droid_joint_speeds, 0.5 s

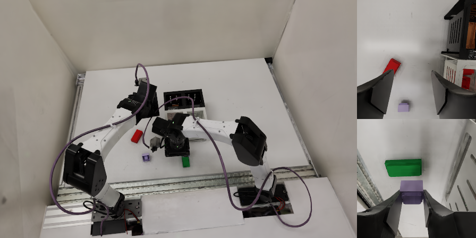R joints 59 117 93 -64 0 -29, 202 4 68, 2 4 -100, 100 -2 2, 31. L joints -29 90 75 -37 -21 -25, 367 155 169, 67 4 -74, 5 -100 0, 61. Camera -184 49 966, 53 -3 -85, -10 -100 -2

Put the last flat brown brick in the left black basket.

[0.01, 0.02, -0.02, 0.03, -0.01, 0.00, 0.77, 0.04, -0.06, -0.10, 0.04, 0.01, 0.02, 0.28]
